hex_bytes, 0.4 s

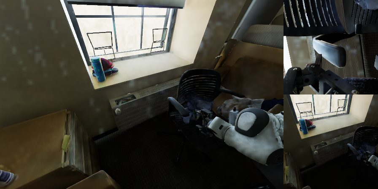R 366 523 380, -16 54 83, 9 84 -53, 89. Camera 783, 1 65 76, 100 -1 0

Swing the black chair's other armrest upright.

7D97EF86980D7D57EB000
